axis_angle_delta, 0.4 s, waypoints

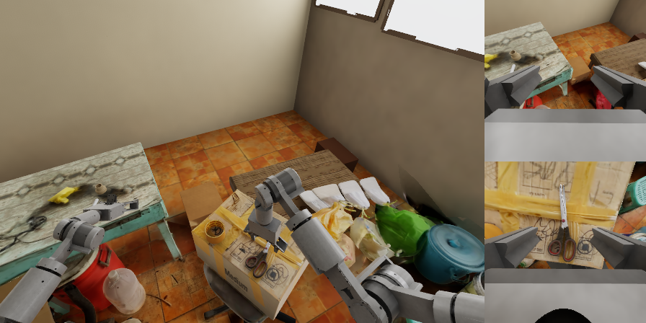R 507 -77 371, 16 -9 -98, -51 -86 0, 74. L 697 492 367, 76 2 -65, 2 -100 -1, 74. Base. Camera 102 2 1149, 73 0 -68, 0 -100 0

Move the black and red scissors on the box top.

right position: 0.2 0.0 -7.8; rotation: -0.13 0.15 -0.98 2.6
left position: 0.0 -0.1 -0.1; rotation: -0.68 0.73 0.00 0.1
base: 0.0 0.0 0.0
